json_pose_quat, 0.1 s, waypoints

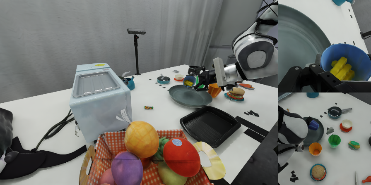R 646 -65 105, 86 25 -44, 51 -41 76, 72. Camera 404 517 361, 68 -53 -51, -63 -78 -2
{"arm": {"position": [0.646, -0.065, 0.105], "rotation": [0.188, 0.679, 0.510, 0.492], "gripper": 0.072}}

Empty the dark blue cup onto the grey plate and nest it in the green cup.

{"arm": {"position": [0.645, -0.066, 0.108], "rotation": [0.189, 0.678, 0.508, 0.496], "gripper": 0.033}}
